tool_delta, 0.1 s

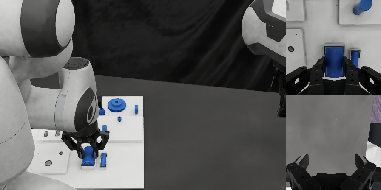R 314 593 647, 2 100 2, -11 2 -99, 85. L -159 866 716, 0 100 -1, 100 0 1, 31. Camera 908, 0 67 75, 100 0 0

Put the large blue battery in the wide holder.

L500500500500500500474
